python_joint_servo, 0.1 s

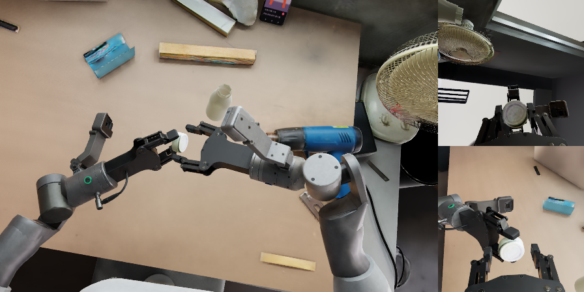R joints 13 33 -22 -122 20 47 52, 341 18 452, 17 88 -44, 97 -22 -7, 57. L joints 23 23 9 -111 -131 43 -4, 345 37 442, 56 -79 26, 16 41 90, 36. Camera 154 29 1127, 28 -10 -95, 17 -97 15
right.servo_j([0.223, 0.582, -0.378, -2.124, 0.343, 0.822, 0.912])
right.gripper.move(0.057)
left.servo_j([0.403, 0.400, 0.151, -1.943, -2.288, 0.753, -0.074])
left.gripper.move(0.036)

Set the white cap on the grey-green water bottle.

right.servo_j([0.216, 0.579, -0.379, -2.118, 0.343, 0.808, 0.910])
right.gripper.move(0.016)
left.gripper.move(0.000)
